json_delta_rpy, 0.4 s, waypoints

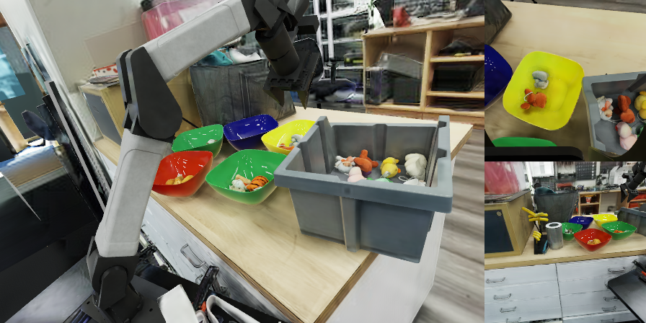R 487 -177 231, 64 1 -77, -11 -99 -11, 58. Camera -103 -418 437, 71 52 -46, 48 -85 -22

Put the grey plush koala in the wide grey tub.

{"arm": {"position": {"x": 123.2, "y": 68.9, "z": -94.3}, "rotation": {"roll": 9.4, "pitch": -5.7, "yaw": -6.0}, "grip": 0.84}}
